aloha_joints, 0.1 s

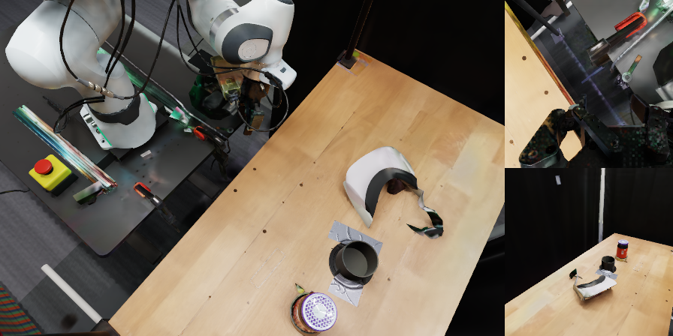R joints 20 5 26 -158 -30 146 17, 230 213 45, 1 -32 -95, -84 51 -19, 67. Camera 581 -147 785, -30 33 -90, 74 67 0
[0.356, 0.094, 0.461, -2.763, -0.525, 2.554, 0.297, 0.76]

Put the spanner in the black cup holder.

[0.332, 0.024, 0.482, -2.834, -0.297, 2.579, 0.095, 0.75]
